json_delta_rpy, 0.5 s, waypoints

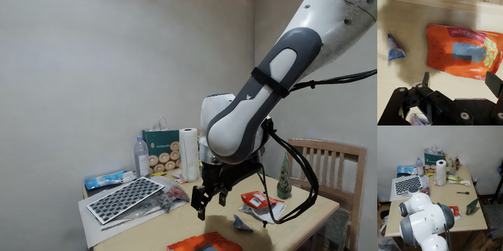R 545 129 134, 10 1 -100, -10 99 0, 88. Camera 170 464 474, 81 -57 -15, -58 -81 -5

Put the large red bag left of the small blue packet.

{"arm": {"position": {"x": -1.6, "y": -0.8, "z": 1.9}, "rotation": {"roll": 0.0, "pitch": -0.1, "yaw": -0.1}}}
